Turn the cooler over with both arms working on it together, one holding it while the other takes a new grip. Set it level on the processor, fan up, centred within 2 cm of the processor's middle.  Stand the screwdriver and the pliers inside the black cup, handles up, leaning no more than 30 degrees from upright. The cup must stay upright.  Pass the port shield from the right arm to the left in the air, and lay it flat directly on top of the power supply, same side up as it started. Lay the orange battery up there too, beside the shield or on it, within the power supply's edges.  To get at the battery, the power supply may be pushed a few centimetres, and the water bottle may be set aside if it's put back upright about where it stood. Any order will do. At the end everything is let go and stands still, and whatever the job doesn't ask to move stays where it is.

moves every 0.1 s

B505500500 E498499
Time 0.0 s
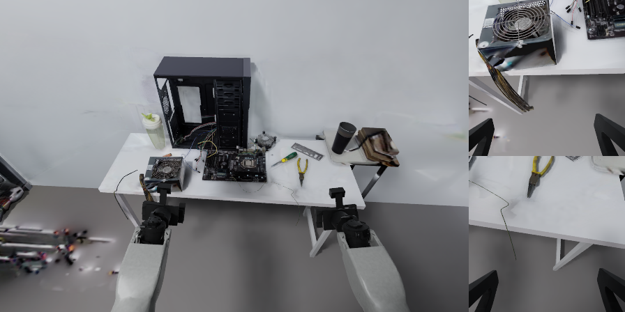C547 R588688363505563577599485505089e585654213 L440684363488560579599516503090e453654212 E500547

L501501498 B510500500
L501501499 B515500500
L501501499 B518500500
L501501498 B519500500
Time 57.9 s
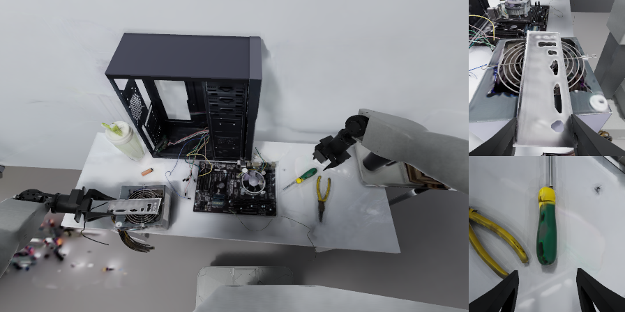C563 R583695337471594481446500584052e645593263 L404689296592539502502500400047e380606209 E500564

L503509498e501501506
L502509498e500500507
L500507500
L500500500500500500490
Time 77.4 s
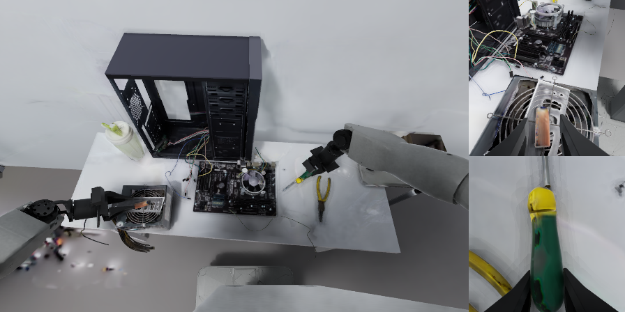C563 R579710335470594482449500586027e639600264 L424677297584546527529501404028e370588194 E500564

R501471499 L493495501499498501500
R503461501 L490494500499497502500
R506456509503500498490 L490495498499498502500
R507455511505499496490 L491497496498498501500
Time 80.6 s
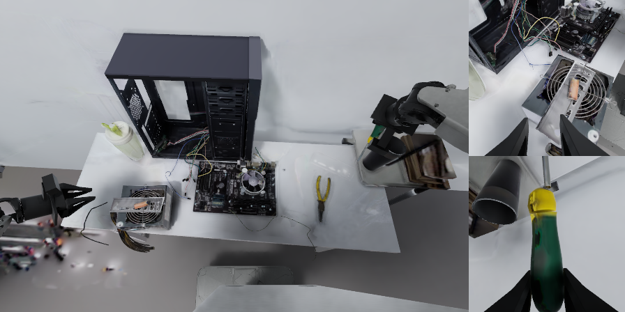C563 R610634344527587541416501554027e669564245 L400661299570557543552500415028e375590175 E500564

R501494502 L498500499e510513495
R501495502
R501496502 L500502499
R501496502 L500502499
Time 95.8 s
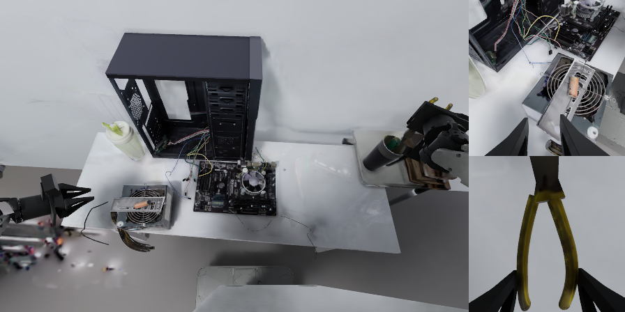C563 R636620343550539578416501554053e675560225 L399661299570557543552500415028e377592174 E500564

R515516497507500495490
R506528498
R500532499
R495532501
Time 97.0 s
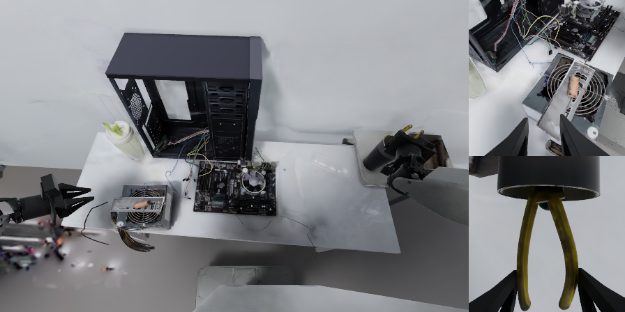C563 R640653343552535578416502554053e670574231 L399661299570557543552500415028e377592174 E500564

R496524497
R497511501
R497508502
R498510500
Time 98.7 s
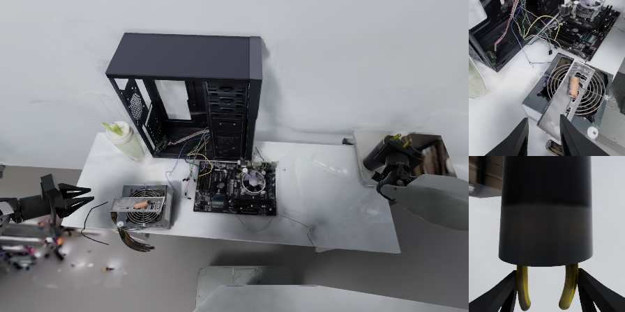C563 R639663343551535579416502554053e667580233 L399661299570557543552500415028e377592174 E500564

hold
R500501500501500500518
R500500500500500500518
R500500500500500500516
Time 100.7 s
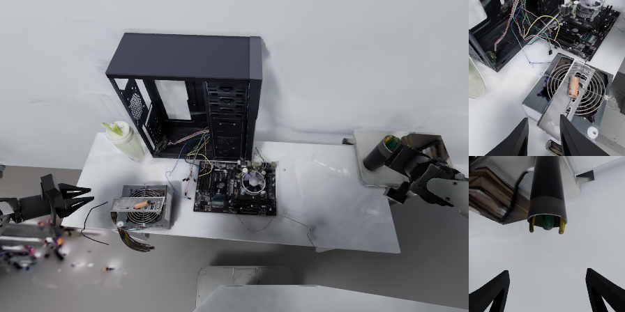C563 R624640319539570560416500554068e676559220 L399661299570557543552500415028e377592174 E500564

R501490500
hold
hold
hold
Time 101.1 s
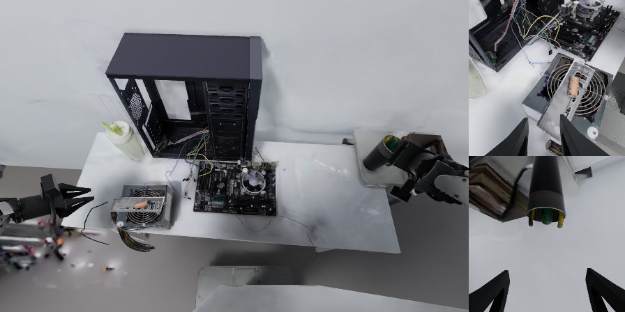C563 R624638319538571560416500554068e676557219 L399661299570557543552500415028e377592174 E500564

hold
hold
hold
hold
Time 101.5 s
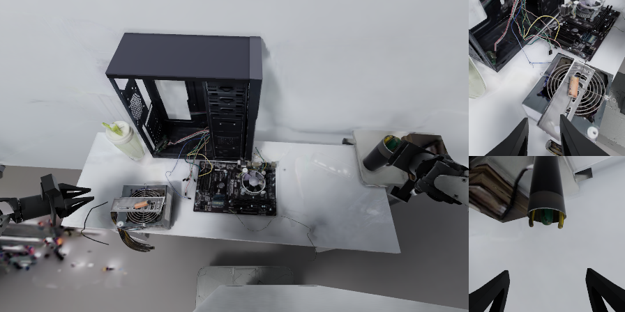C563 R624639319538571560416500554068e676557219 L399661299570557543552500415028e377592174 E500564

hold
hold
hold
hold
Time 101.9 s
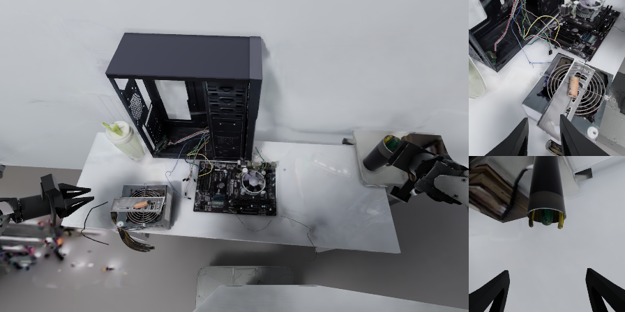C563 R624639319538571560416500554068e676557219 L399661299570557543552500415028e377592174 E500564

hold
hold
hold
hold
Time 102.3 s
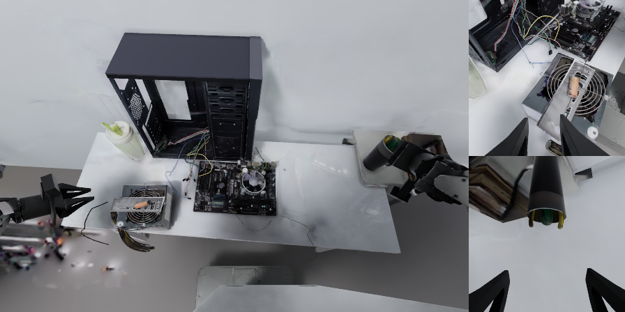C563 R624639319538571560416500554068e676557219 L399661299570557543552500415028e377592174 E500564

done
